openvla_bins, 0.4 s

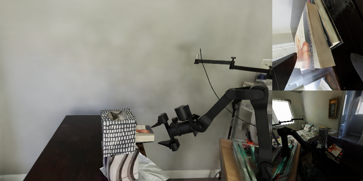R 107 231 877, -79 34 51, 40 92 0, 86. Camera 506, 5 -96 -26

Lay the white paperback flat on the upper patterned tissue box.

124 128 123 128 128 128 255
